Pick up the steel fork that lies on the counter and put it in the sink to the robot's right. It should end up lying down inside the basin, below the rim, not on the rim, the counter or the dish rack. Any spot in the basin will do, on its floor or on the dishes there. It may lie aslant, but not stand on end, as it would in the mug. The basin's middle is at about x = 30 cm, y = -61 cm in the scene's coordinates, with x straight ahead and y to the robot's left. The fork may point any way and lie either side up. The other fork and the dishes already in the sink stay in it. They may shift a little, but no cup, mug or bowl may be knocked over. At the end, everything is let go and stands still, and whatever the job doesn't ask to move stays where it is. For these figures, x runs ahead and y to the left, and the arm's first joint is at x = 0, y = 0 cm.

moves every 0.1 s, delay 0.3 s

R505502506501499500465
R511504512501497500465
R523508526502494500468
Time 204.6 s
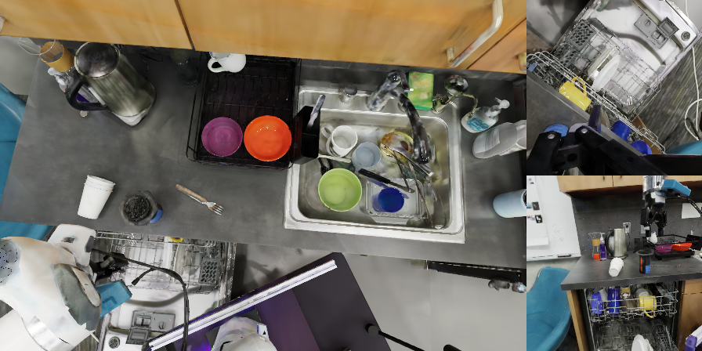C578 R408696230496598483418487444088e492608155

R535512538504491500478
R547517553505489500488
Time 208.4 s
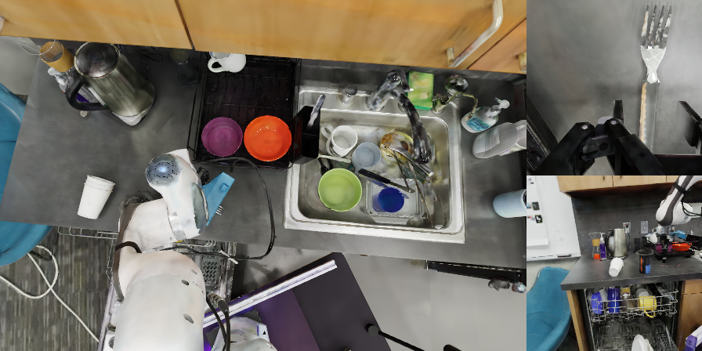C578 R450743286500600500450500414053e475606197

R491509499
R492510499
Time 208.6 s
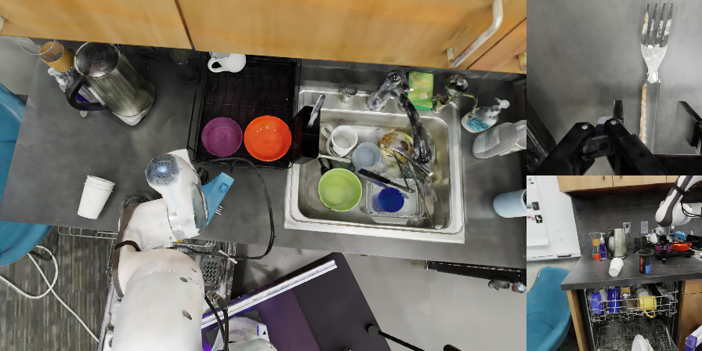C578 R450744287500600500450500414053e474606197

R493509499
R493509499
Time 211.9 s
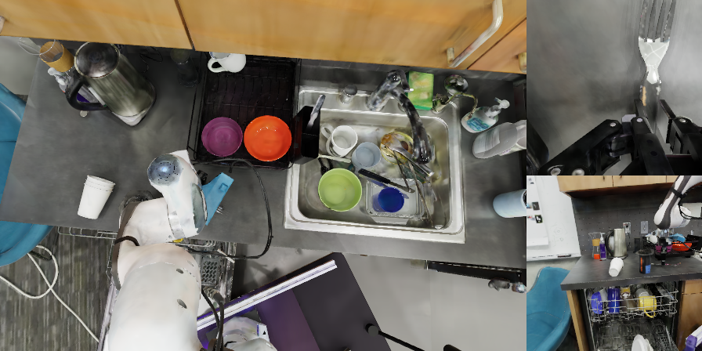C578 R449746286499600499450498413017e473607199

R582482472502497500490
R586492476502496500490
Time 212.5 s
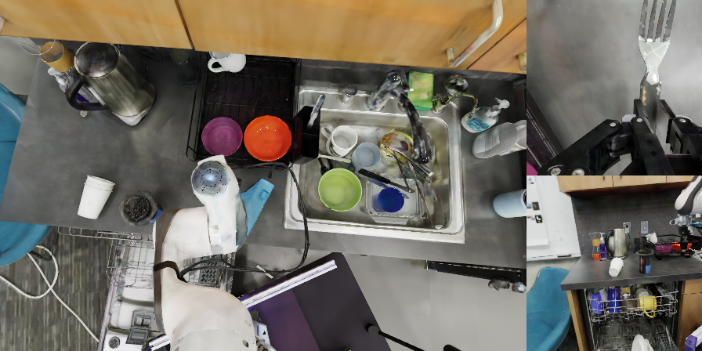C578 R482733277499600499453499411017e487604178

R588498501501494498490
R590501507501494498490
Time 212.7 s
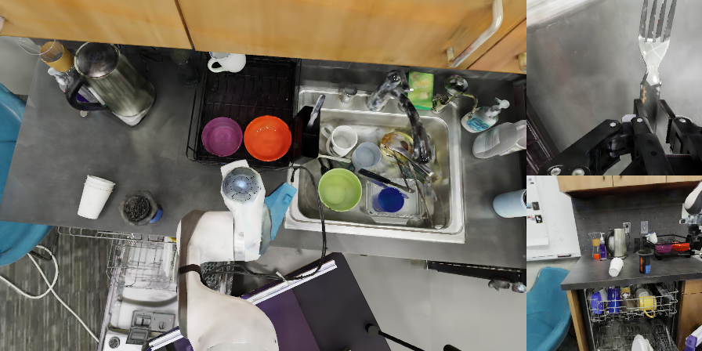C578 R492733276499600499455499411017e489605176

R593505513500495497490
R595513518499495496490
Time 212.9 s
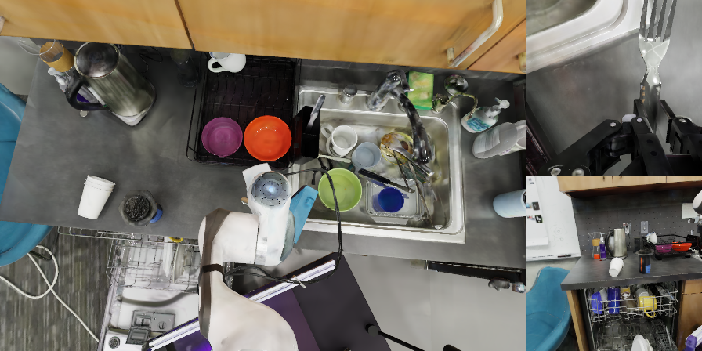C578 R507733273497600500457499410017e491605174

R595519524499496496490
R591524528499496495490
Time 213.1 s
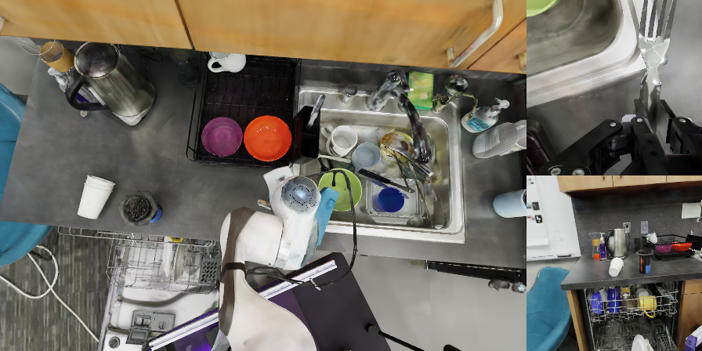C578 R519733272496600501460499408017e492605176

R587528531499496493490
R577528531498497492490
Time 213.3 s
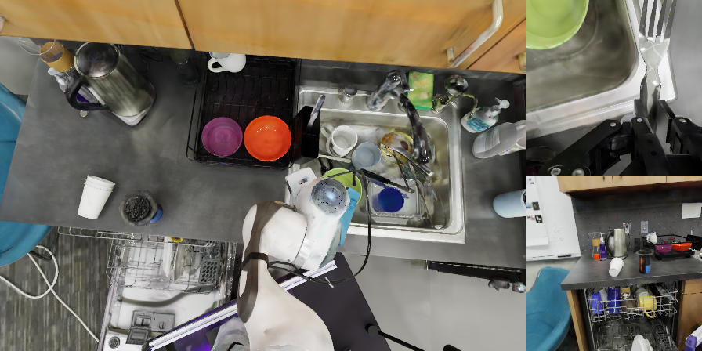C578 R531735272494600501462499408017e492605182

R568527530498498492490
R554523526498498493490
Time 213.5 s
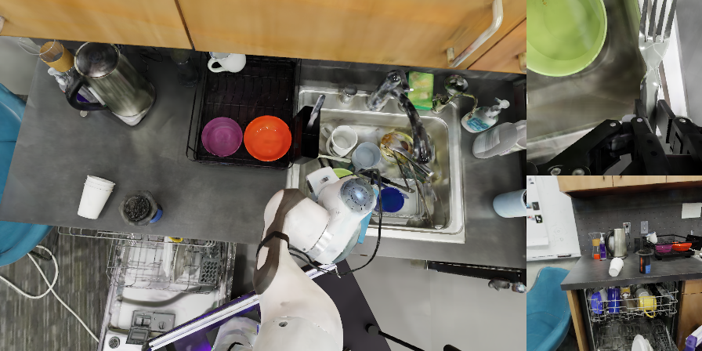C578 R542738275493600502463499407017e491606193

R542518523499498494490
R528512520499498495490
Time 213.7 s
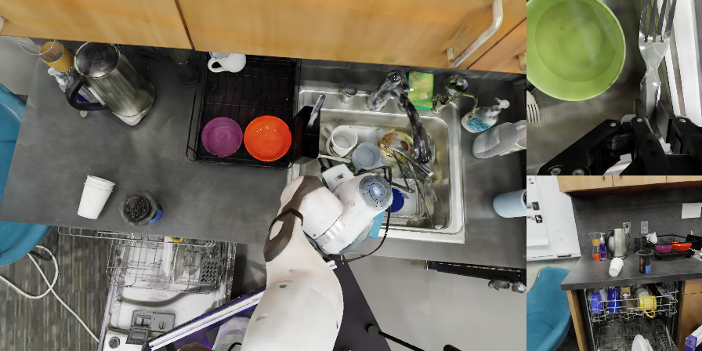C578 R551741277495600501463499407017e490609203

R518506517500499496490
R512502515501499497490
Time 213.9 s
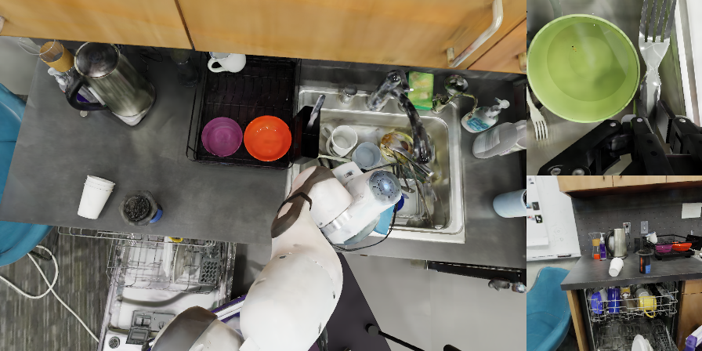C578 R557744278497600500464499407017e490611210

R509500514
R509500513
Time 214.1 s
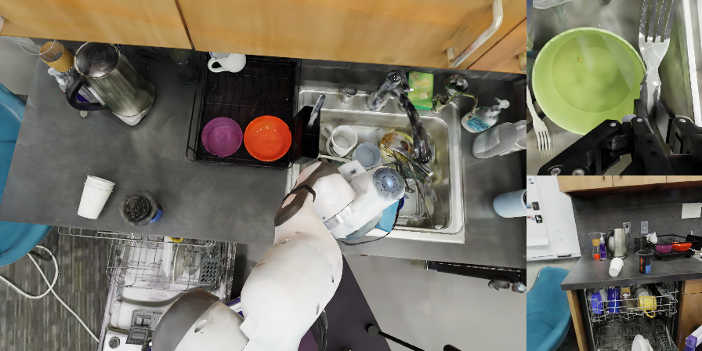C578 R559746279498600499464498407017e489613214

R509500513
R508501511
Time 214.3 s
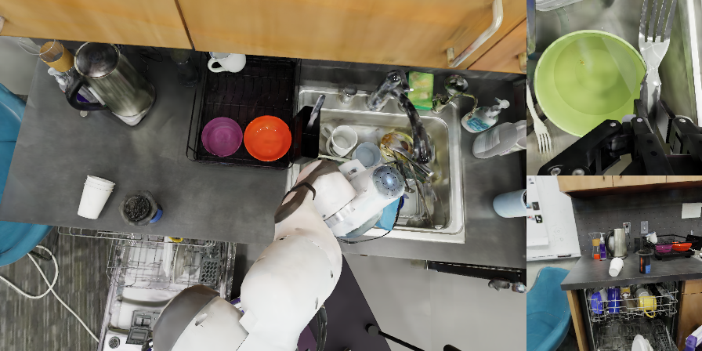C578 R559746279498600499465498407017e489613214

R506502507
R504503504
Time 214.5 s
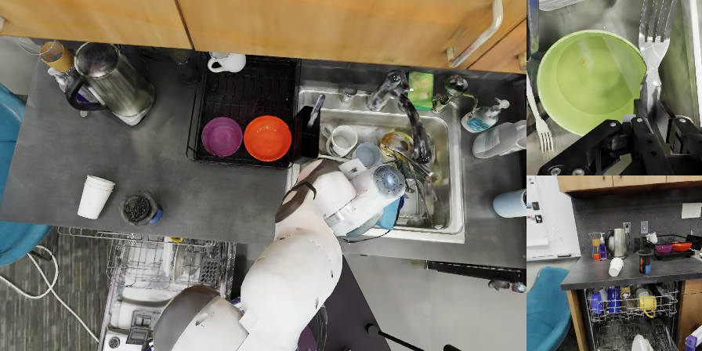C578 R560745280498600500465499406017e490613215

R502502502
hold
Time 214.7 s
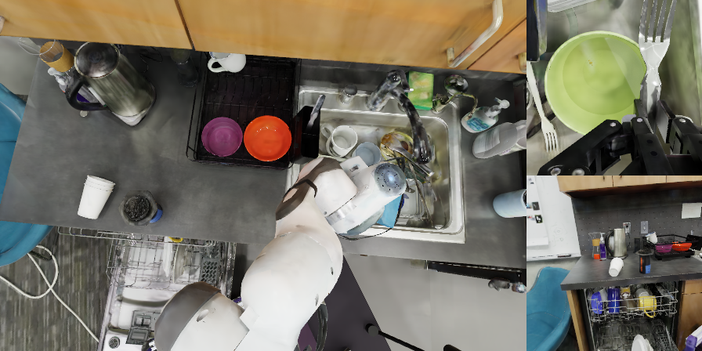C578 R561745282499600500465500406017e490614215

hold
hold
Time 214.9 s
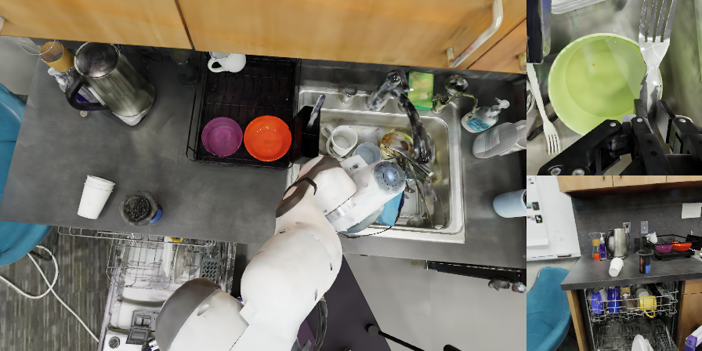C578 R561746283499600500465500406017e490614217

hold
R499498499
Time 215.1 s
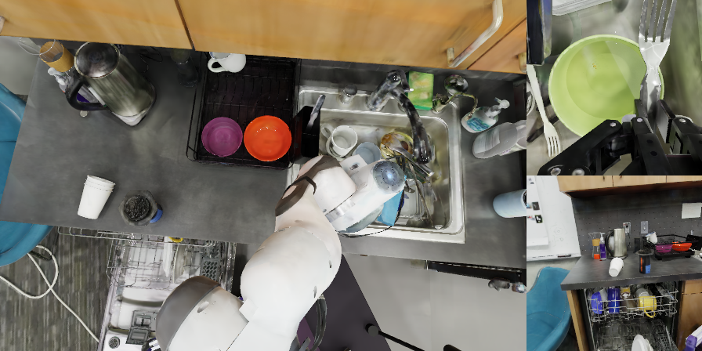C578 R561746283500600500465500406017e490614217

R499498499
R499498499
R499498499
R499498499
R499498499
R499498499
R499499499
R499499499
hold
R498500499
R498500498
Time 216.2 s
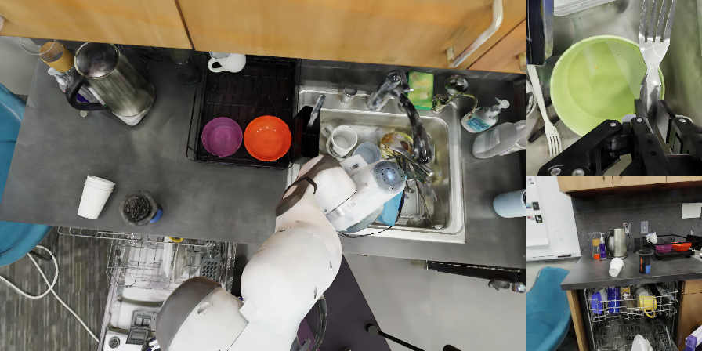C578 R562746283500600500465500406017e490614217

R498501498
R498501498
R495509498
R492517499
R491527501
R491534502
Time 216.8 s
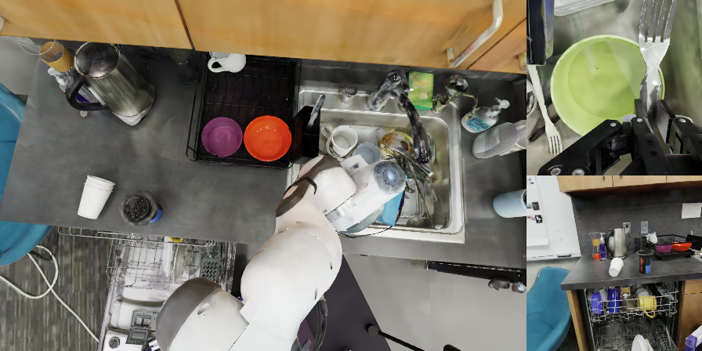C578 R561746283500600500465500406017e490614217

R496538502
R500539501498500498490
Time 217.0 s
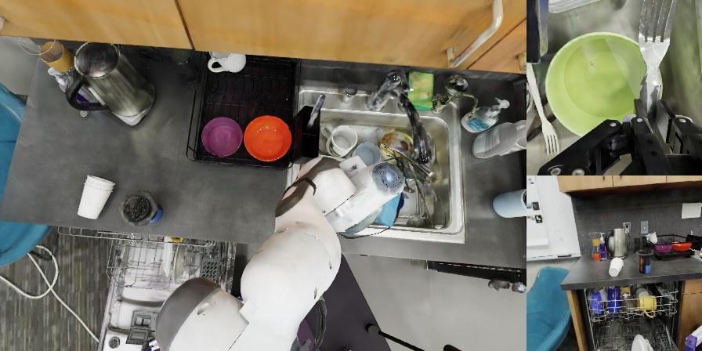C578 R559748282499600501465500406017e490614217

R504533501497500498490
R506528502
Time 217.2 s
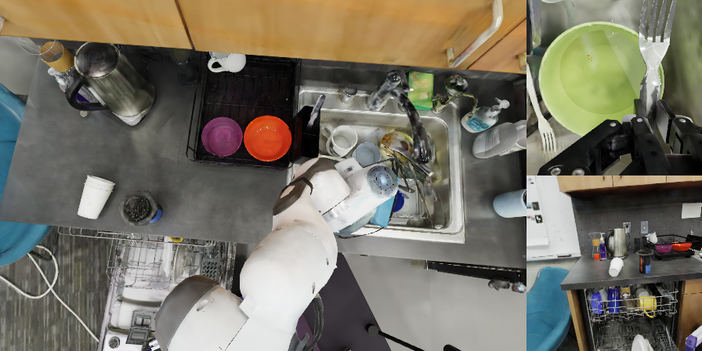C578 R557752283498600502465501406017e489615219

R506519503
R507513505
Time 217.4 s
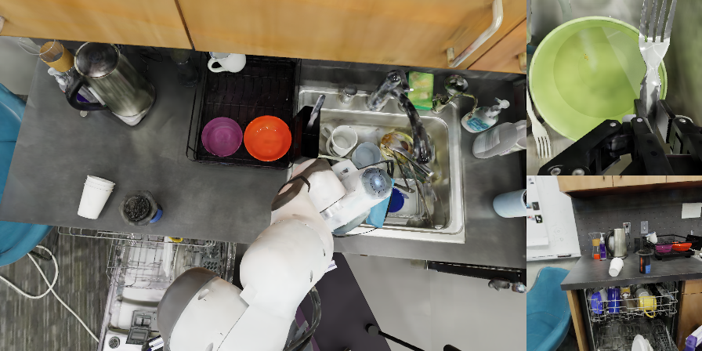C578 R557756282498600501465500406017e490617221

R507508506
R507507506
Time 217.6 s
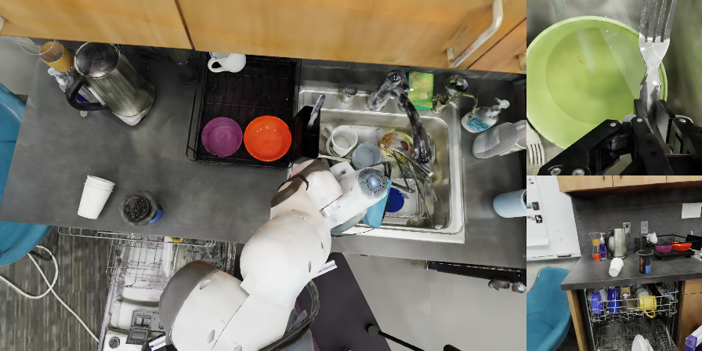C578 R556759281499600500465499406017e490618223

R507507506
R507507506
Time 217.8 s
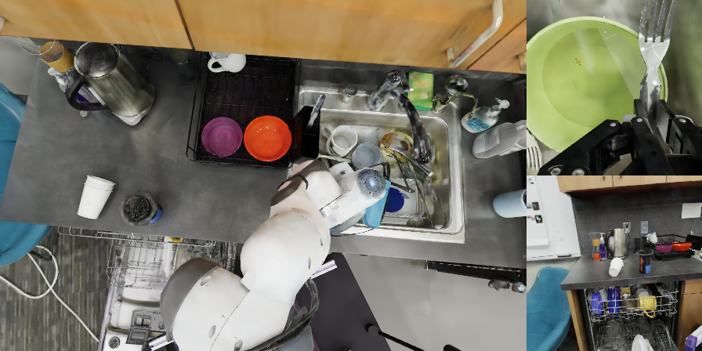C578 R556760281499600499465499406017e490619224

R506506505
R505505504
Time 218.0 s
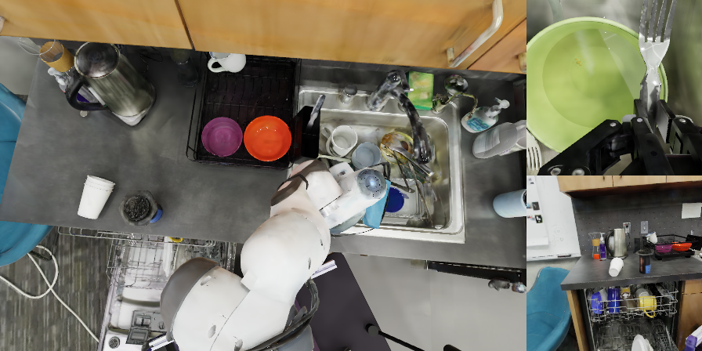C578 R557760281499600500465499406017e490619224

R503504503
R501502501
